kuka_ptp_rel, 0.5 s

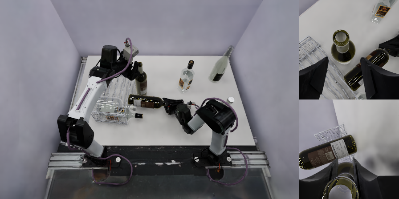R joints 38 109 24 67 18 104, 346 -58 58, 90 31 -31, -34 4 -94, 27. L joints -16 90 87 -28 28 15, 411 119 281, 60 -65 -46, -73 -68 1, 62. Camera -158 46 961, 49 -1 -87, -1 -100 0

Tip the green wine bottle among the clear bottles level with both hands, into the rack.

R: PTP_REL {A1 0.37, A2 0.04, A3 0.35, A4 -0.52, A5 0.53, A6 0.20}
R: GRIP(0.0)
L: PTP_REL {A1 -0.19, A2 0.33, A3 -0.07, A4 0.58, A5 -0.18, A6 0.11}
L: GRIP(62.1)
